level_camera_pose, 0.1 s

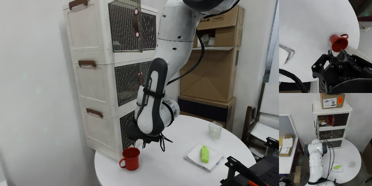R -30 461 653, -16 96 24, -98 -19 10, 39. Camera 591, -2 28 96, 100 6 0
R493615413484596524402481510039

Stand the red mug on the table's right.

R490622411485595526403481514040
